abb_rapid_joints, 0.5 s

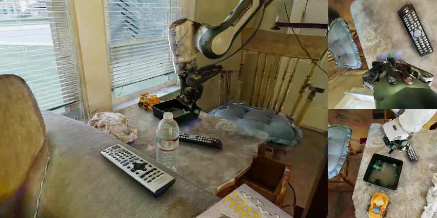R joints -34 62 42 -99 -67 122 66, 587 1 86, -13 -23 -96, 33 90 -27, 13. Camera 222 786 449, 50 -77 -40, -83 -55 2
MoveAbsJ [-34.1,62.2,42.1,-99.3,-67.1,122.0,65.5], vmax, fine, tool0;
g_MoveTo 13.4;

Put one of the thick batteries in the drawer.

MoveAbsJ [-41.6,53.4,44.1,-119.3,-73.1,132.5,72.9], vmax, fine, tool0;
g_MoveTo 0.1;
